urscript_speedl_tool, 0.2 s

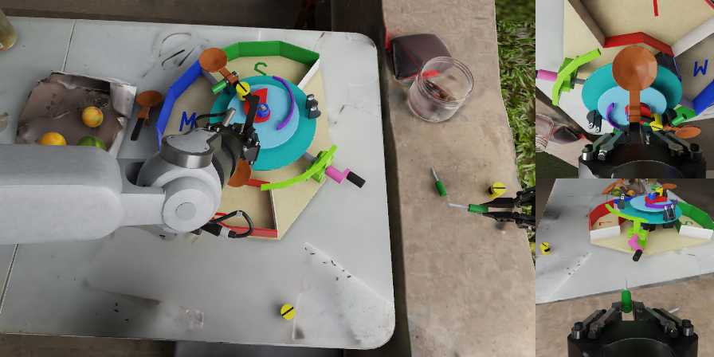R 383 771 246, -79 58 19, 23 0 97, 13. L -35 697 370, 22 72 65, -94 -1 33, 14. Camera 896, 0 93 37, 100 0 0

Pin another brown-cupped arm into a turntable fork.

speedl(in_tool([0.000, 0.000, 0.000, 0.00, 0.00, 0.00]), a=5) # right
rq_move(255) # right
speedl(in_tool([0.000, -0.002, 0.000, 0.01, 0.01, 0.00]), a=5) # left
rq_move(255) # left
